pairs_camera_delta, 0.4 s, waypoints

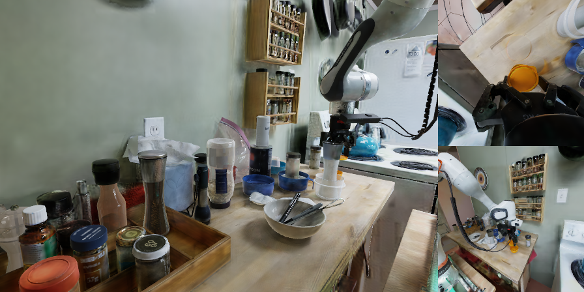R 465 45 966, -1 98 20, -97 3 -23, 79. Camera 317, 1 -98 -19

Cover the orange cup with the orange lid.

position x=-2 y=+0 z=+6 rotation rx=-0.1 ry=-1.5 rz=-0.3 grip=-40
